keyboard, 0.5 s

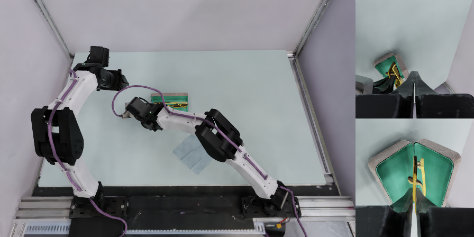R -88 896 584, -1 65 76, 7 -75 65, 4. L -231 787 626, 7 86 51, 10 -52 85, 0. Camera 950, -2 86 51, 100 2 0

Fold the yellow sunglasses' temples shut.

R> f7 w1 x4
